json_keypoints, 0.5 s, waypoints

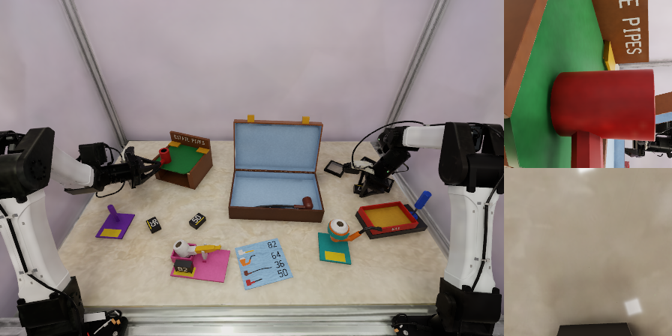R 445 -374 15, 8 33 -94, 97 -26 -1, 48. L 464 336 102, 57 -78 -25, 4 -28 96, 14. Camera -172 28 638, 76 -1 -65, -1 -100 1
{"right": {"points": [435.4, -414.2, 127.5, 411.6, -365.5, 15.1, 477.6, -383.1, 14.3]}, "left": {"points": [394.7, 429.1, 131.6, 464.3, 330.8, 118.1, 463.1, 340.4, 85.3]}}

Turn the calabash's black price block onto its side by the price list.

{"right": {"points": [436.3, -414.2, 127.5, 436.7, -371.9, 14.8, 456.1, -377.0, 14.7]}, "left": {"points": [394.7, 429.1, 130.7, 464.8, 327.0, 130.3, 462.5, 344.3, 71.1]}}
